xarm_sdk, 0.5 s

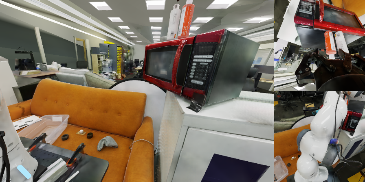R 397 -546 1060, 56 -43 -71, 61 79 0, 76. Camera -120 -463 817, 92 18 -34, 22 -97 7
arm.set_servo_cartesian([397.3, -546.2, 1059.9, -179.9, 44.5, 142.7])
arm.set_gripper_position(751)

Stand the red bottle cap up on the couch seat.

arm.set_servo_cartesian([400.5, -546.5, 1057.5, -180.1, 44.5, 142.9])
arm.set_gripper_position(752)
